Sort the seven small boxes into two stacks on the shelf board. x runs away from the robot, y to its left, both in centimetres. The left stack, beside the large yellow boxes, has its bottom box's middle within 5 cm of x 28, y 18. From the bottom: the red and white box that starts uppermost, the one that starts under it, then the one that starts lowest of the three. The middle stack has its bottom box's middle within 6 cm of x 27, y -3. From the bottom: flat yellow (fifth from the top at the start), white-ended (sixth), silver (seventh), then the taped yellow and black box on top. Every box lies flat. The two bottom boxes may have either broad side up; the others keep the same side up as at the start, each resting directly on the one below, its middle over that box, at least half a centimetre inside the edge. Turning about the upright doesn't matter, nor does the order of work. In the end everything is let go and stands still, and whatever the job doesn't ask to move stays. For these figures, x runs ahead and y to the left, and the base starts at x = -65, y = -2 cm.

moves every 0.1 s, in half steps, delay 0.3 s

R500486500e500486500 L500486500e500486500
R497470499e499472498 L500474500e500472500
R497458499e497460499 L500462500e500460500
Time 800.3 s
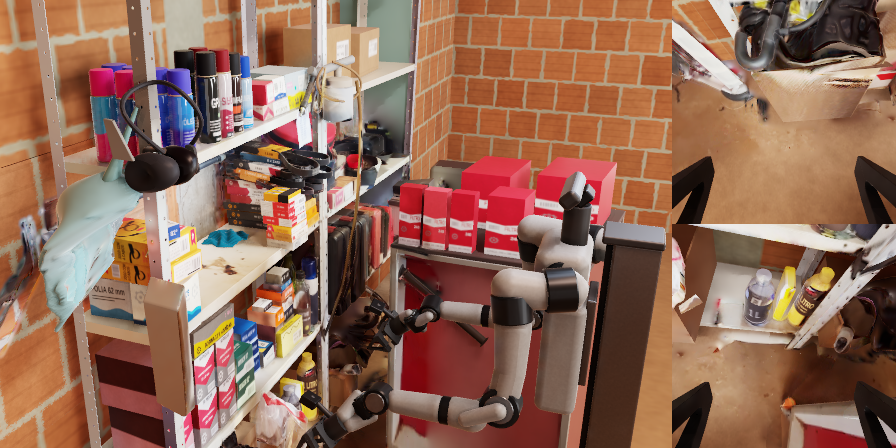C520 R533777765436564543537476590089e638725709 L482781632428567516538519590089e593726598

R500456500e500456500 L500458500e500456500
R498454501e500456500 L500456500e500456500
R497454499e497456499 L500456500e500456500
R499456498e499456498 L500458500e500456500
R500456500e499456498 L500458500e500456500
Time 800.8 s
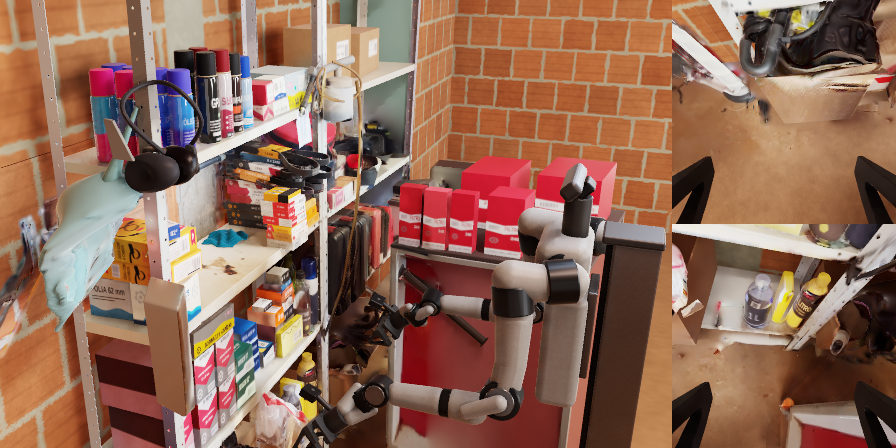C520 R533771765436564543537476590089e638720709 L482775632428567516538519590089e593720598

R500454500e500454500 L500456500e500456500
R500454500e500454500 L500456500e500456500
R500454500e497454499 L500456500e500454500
R497456499e497456499 L500456500e500456500
R497454499e497456499 L500456500e500456500
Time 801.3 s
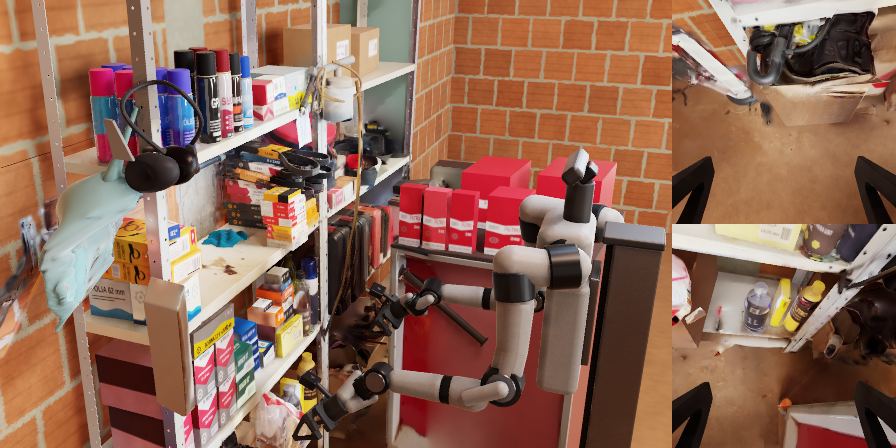C520 R533763765436564543537476590089e638711709 L482766632428567516538519590089e593712598

R498454501e500456500 L500456500e500456500
R500456500e500454500 L500456500e500456500
R500456500e499454498 L500456500e500454500
R499454498e499456498 L500456500e500454500
R499456498e499458498 L500458500e500458500
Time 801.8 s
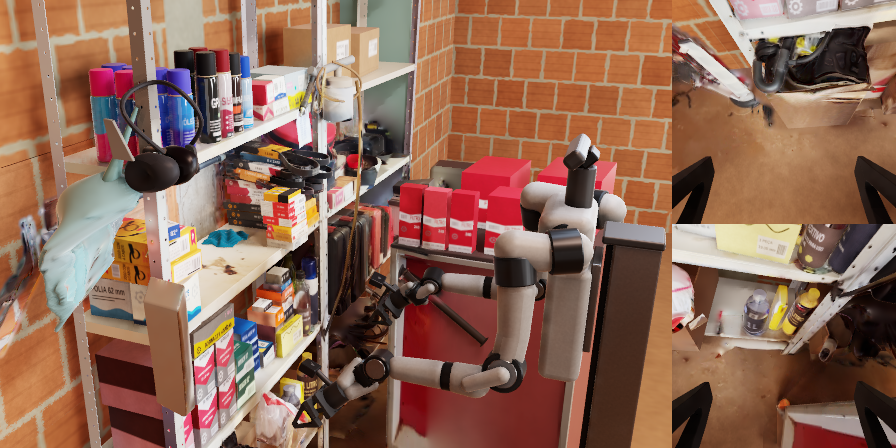C520 R533754765436564543537476590089e638702709 L482758632428567516538519590089e593703598

R500472500e500472500 L500472500e500472500
R500486500e498484501 L500486500e500484500
R500494500e498494501 L500496500e500494500
R497496499e499498498 Le500498500
Re497498499 Le500498500
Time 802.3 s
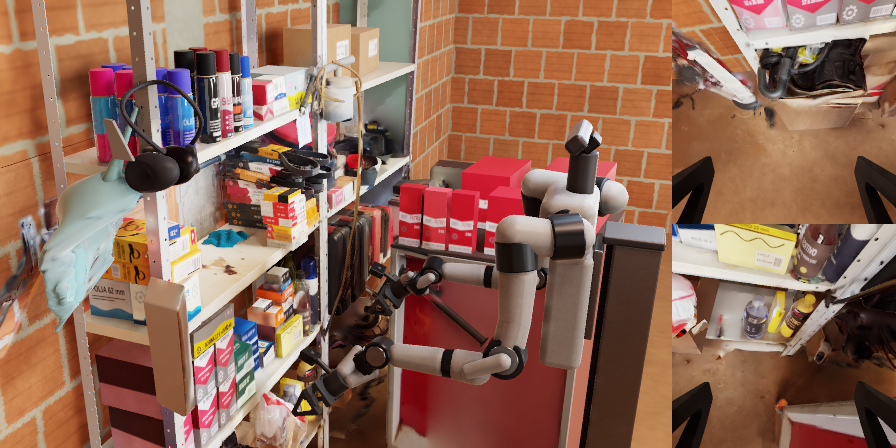C520 R533747765436564543537476590089e637695709 L482750632428567516538519590089e593696598

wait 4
R506482498511494500500 L507480512494506507500
R511466495522488502500 L513462523491512515500
R521442489540478503500 L525428540481520527495
R537434491550472501500 L535416544473526535495
R540426488555468502500 L542400556469532541492
R539424491557470503500e584486522 L541396554468532543495e527496459
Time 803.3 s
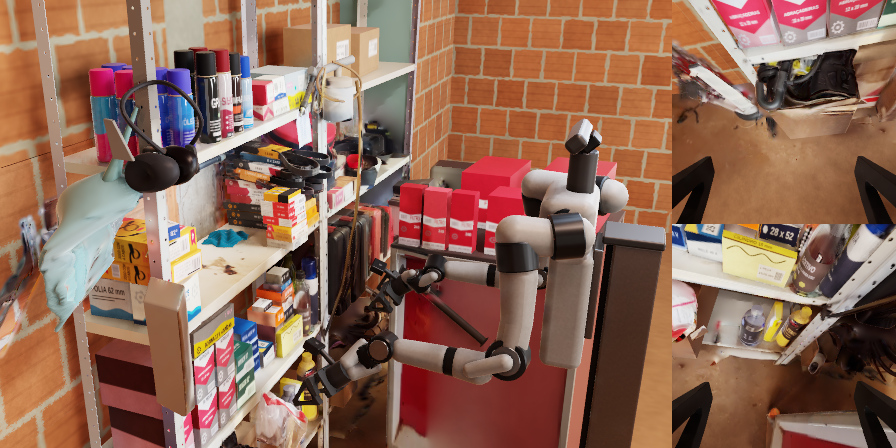C520 R533740764432558545532468589089e642695710 L483744636424563518542525587088e595696596

R535422486560468504500e578482518 L542390556467532546492e517492463
R537426479555468502500 L546394566470534542495
R537426485556468501500 L546394566468536543492
R534420484557466503500 L537384560467534546495
R534420482557466503500e563460528 L536376561468534548493e464460465
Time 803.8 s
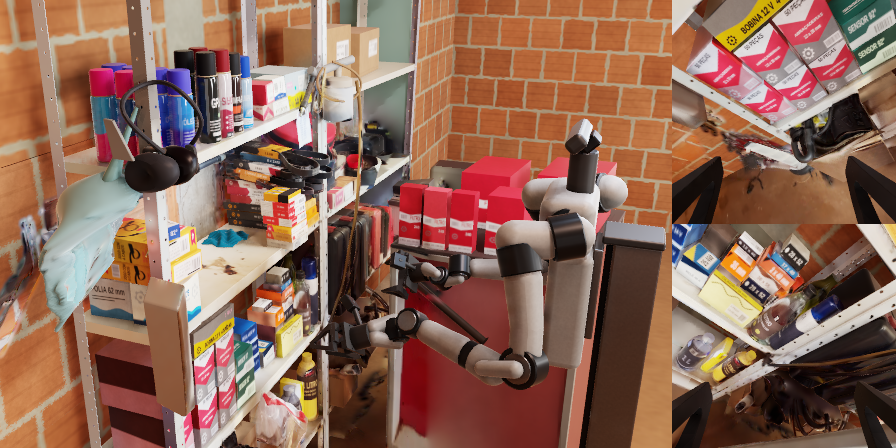C520 R540721760418532547513430570089e661692716 L494718652412538528547562563076e599694585

R535420479559466502500e558462520 L536376563469534547495e460456471
R533428476555468502500 L540386566469536545492
R533434474554468500500 L541384570469536545495
R525444477544474502500 L537384565470534544493
R518460480532480500500e524490495 L536388563472532544500
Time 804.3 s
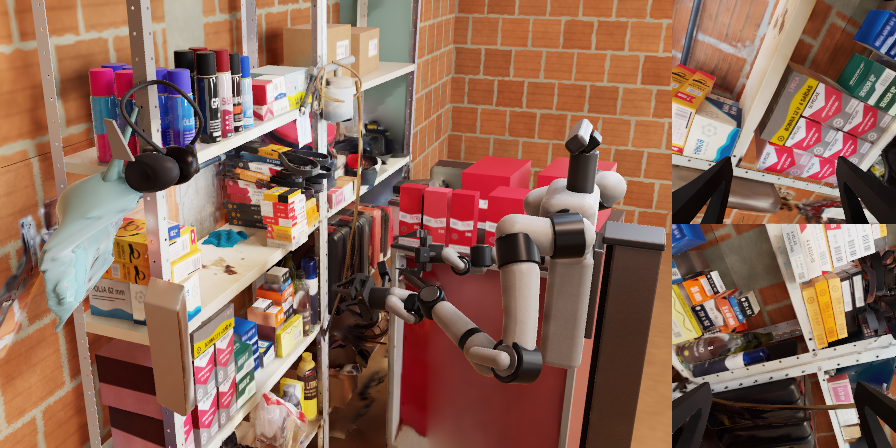C520 R549699757406508533502404528089e676683724 L505691669414514548531590529064e591685576

R510486483514488498500e513512480 L527416545477524533500
R506500493 L520438533484518524500e461444494
R500502496 L511468517492508512500e477464496
L502486506498504505500
R500500496
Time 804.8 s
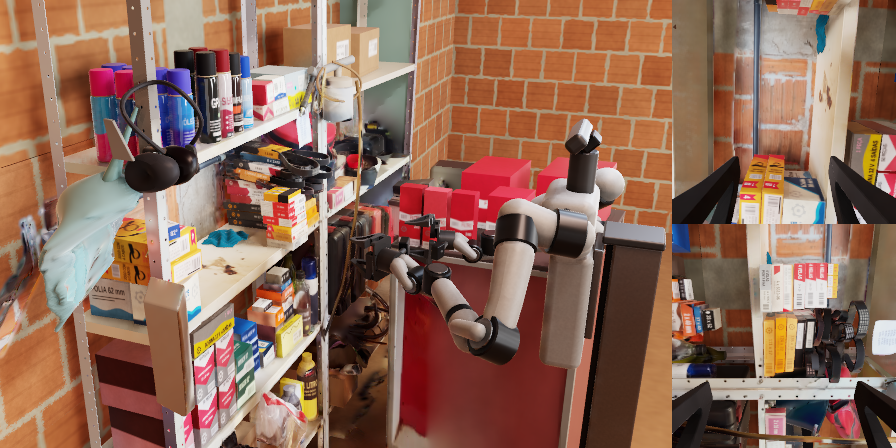C520 R553688755402499518501400500089e683677727 L513667684426501568504600503056e579671572

hold
hold
hold
hold
hold
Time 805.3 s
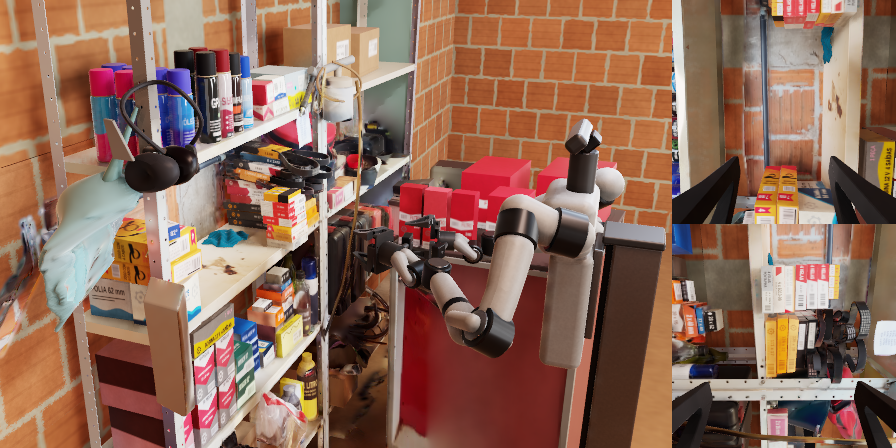C520 R553688754402500518500400500089e683677726 L515664685429500570500600500056e576667572

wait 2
B505501500
B510502500
B514503500
B518504500
B519505500
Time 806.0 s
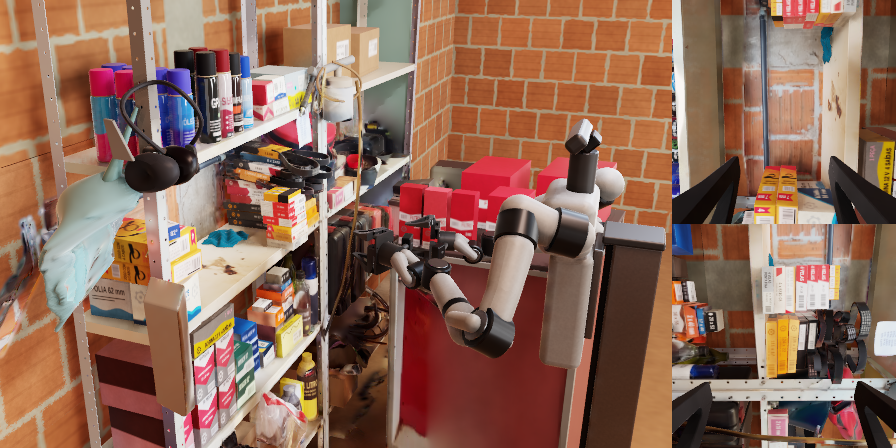C520 R553689754402500517500400500089e683677726 L514664685429500570500600500056e576667572

B519505500
B519505500
B519505500
B519505500
B519505500
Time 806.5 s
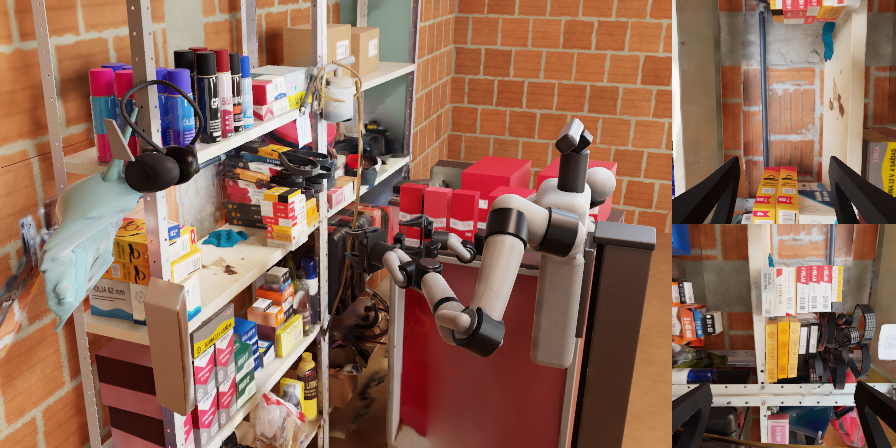C520 R548689755402500517500400500089e678677727 L509664686429500570500600501056e571667573

B519505500
B519505500
B519505500
B519505500
B519505500
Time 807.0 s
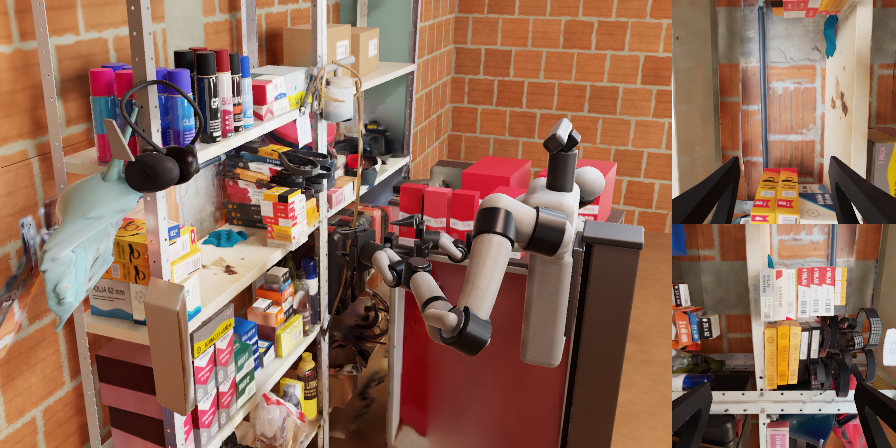C520 R542689756402500517500400500089e672677728 L503664687429500570500600501056e565667574

B519505500
B519505500
B520505500
B520505500
B520505500
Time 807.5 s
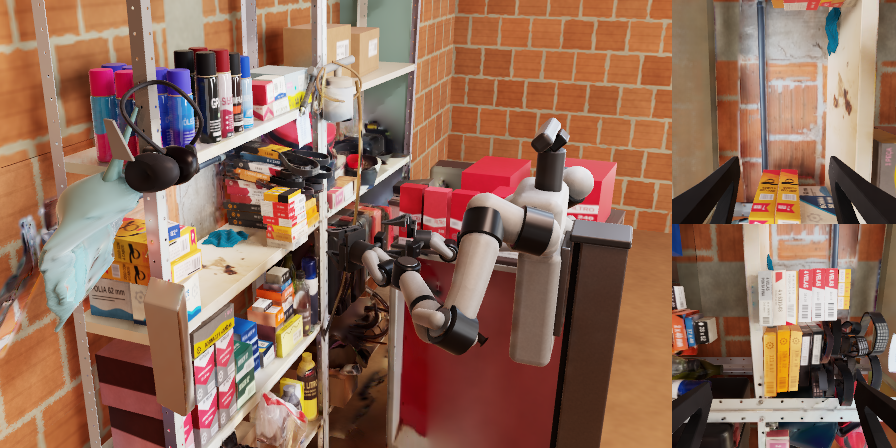C520 R536689757402500517500400500089e666677729 L497664688429500570500600501056e559667575

B519505500
B519505500
B519505500
B519505500
B519505500
